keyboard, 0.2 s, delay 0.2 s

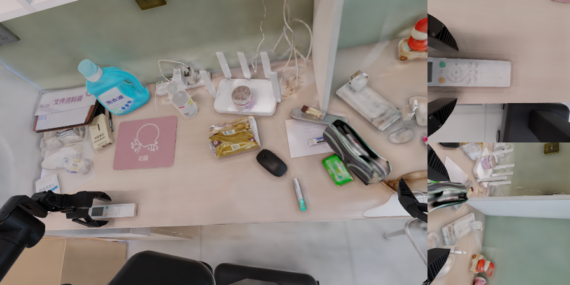R 258 718 186, -28 27 92, 96 -1 29, 94. L -682 905 158, 26 97 -1, 1 -1 -100, 70. Camera 939, -27 89 37, 96 29 0

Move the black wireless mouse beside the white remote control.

L> d47 r12 w11 e4
